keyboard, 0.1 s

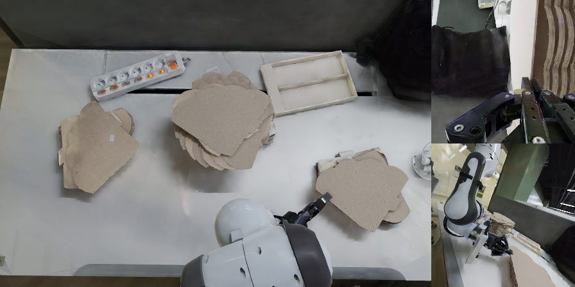R 317 1108 188, 77 17 61, -13 99 -10, 5. Camera 1193, 0 95 30, 100 0 0

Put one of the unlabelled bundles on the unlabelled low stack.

> d1 f2 w1 k2 j3 z9
